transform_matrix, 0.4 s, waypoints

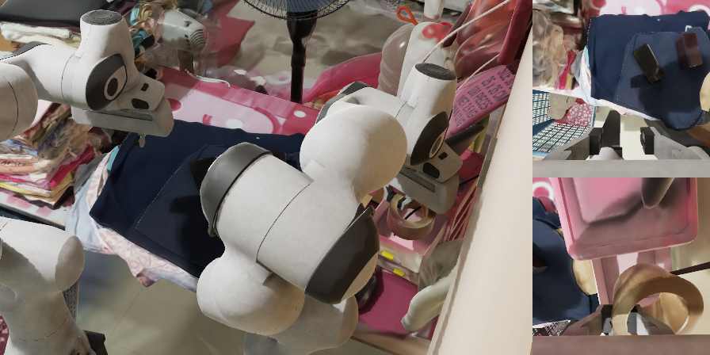R 305 -400 296, -12 8 -99, -50 -86 0, 14. L 331 150 321, -1 0 -100, 0 -100 0, 41. Camera -580 -341 1228, 68 15 -72, 22 -98 0
right matrix: 0.856 -0.503 -0.122 0.305 -0.497 -0.865 0.076 -0.400 -0.143 -0.004 -0.990 0.296; gripper: 0.014
left matrix: 1.000 -0.003 -0.007 0.331 -0.003 -1.000 -0.003 0.150 -0.007 0.003 -1.000 0.321; gripper: 0.041

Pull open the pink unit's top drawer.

right matrix: 0.855 -0.504 -0.124 0.307 -0.498 -0.864 0.075 -0.401 -0.145 -0.003 -0.989 0.266; gripper: 0.008
left gripper: 0.043
